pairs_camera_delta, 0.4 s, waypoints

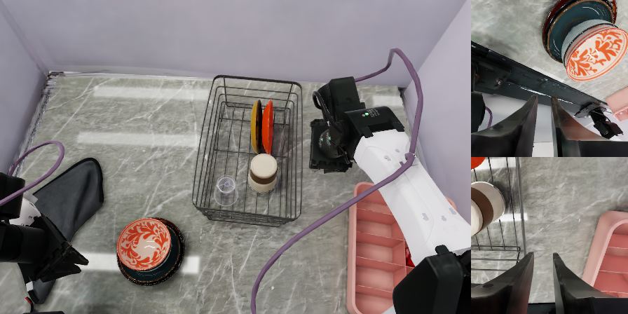R 189 17 747, 2 11 99, 100 8 -3, 24. L -300 198 635, 20 31 93, 69 -72 9, 18. Camera 827, 2 -49 -87

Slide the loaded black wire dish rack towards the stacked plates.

done
